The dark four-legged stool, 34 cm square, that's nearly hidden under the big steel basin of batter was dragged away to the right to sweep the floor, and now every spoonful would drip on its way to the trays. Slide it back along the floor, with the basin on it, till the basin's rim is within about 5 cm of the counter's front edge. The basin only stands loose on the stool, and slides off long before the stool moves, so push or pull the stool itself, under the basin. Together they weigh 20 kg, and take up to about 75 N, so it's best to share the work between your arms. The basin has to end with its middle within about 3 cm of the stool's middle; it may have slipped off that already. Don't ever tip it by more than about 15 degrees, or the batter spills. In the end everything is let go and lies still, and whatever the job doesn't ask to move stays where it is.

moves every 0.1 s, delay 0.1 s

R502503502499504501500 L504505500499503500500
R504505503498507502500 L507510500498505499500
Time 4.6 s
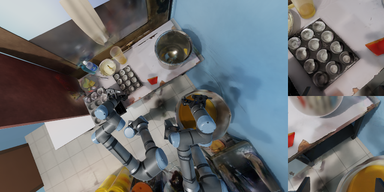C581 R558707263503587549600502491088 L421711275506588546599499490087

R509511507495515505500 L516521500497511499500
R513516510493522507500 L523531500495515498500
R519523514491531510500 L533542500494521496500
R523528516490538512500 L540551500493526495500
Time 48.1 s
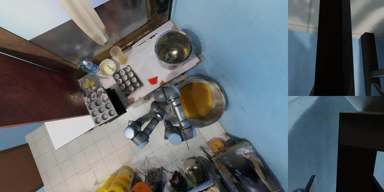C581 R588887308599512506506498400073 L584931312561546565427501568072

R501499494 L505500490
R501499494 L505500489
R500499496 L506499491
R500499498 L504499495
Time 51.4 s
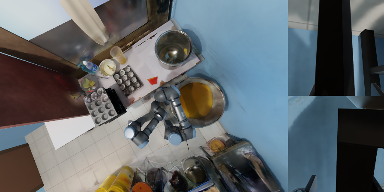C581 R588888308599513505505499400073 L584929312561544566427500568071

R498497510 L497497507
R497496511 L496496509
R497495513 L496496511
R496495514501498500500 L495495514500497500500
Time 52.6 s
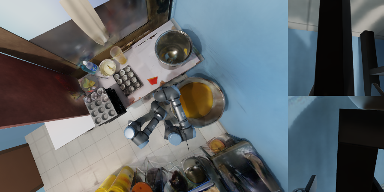C581 R588888310599513505506497400073 L584929313560546565426501568072

R493492526503495499500 L492490526501494500500
R493492526503495499500 L492491527501494500500
R493492528503495499500 L491490527501494500500
R493492528503495499500 L490490529501494500500
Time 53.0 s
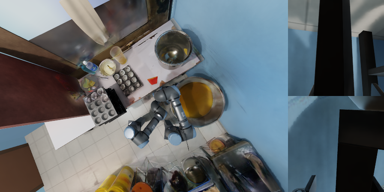C581 R588887311599513506507497400074 L584929314559546566426500567071

R493492528503495499500 L490491530501495500500
R492492529503495499500 L490491531501495500500
R492492529503495499500 L489491531501495500500
R493492528503495499500 L489491532501495500500
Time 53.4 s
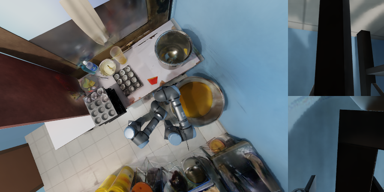C581 R588887312599512507508497400073 L584928316559546567425500566071

R492492528503495499500 L488493533500495501500
R492492531504495499500 L486493532501495501500
R491492532504494499500 L486493534500495501500
R500500500500500500500 L500500500500500500500
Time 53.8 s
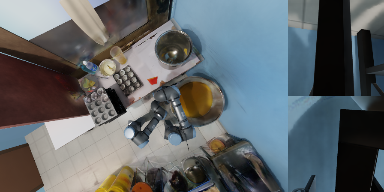C581 R588887312599512508508496400072 L584928317559546566425501566072

L500500500
L501500493
L502499488
L502499489
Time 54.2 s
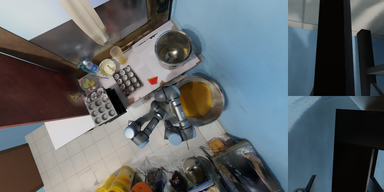C581 R588887312599512508508496400072 L584928317559546566425501566071

L503500489
L503499493
L502499496
L501499498
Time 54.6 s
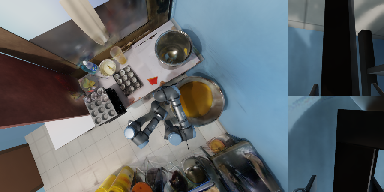C581 R588887312599512508508496400072 L585928315559546566425501566071

hold
hold
hold
hold
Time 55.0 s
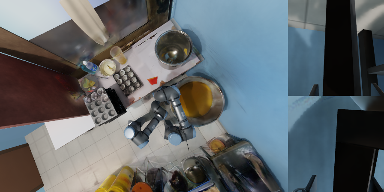C581 R588887312599512508508496400072 L585928315559546567425501566071

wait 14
R500501500501499501500 L497500501501499500500
R501501501503499502500 L495498503502498499500
R501502502503499502500 L494498504502497499500
R500501504504499502500 L493498504503496499500
R500500505503499502500 L494498504502497499500
R500499506 L495497505
